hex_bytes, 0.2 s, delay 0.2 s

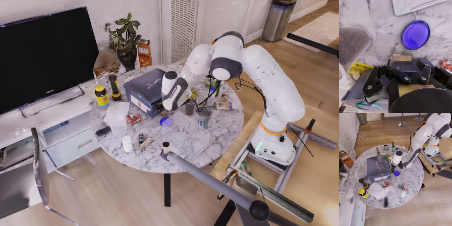R -24 1031 1077, -9 97 23, -89 3 -46, 88. Camera 1074, 0 70 71, 100 0 0

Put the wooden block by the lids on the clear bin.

7FF803842800800800000
